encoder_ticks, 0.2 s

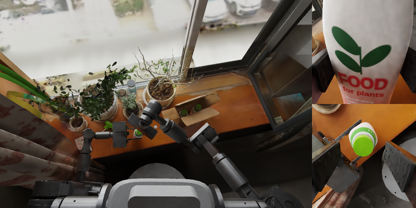R joints 158 -116 -133 -64 35 113 96, 391 111 234, 13 16 -98, -53 -82 -21, 52. L joints -88 -93 94 -96 -72 80 93, 408 126 106, 13 -96 -25, -98 -10 -15, 57. Camera 71 20 1309, 42 0 -91, 1 -100 1
3847,730,540,1321,2447,3330,3136,52,1047,991,3115,959,1232,2960,3102,57

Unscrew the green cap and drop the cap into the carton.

3843,731,533,1327,2447,3320,3136,52,1047,991,3115,959,1232,2960,3102,18
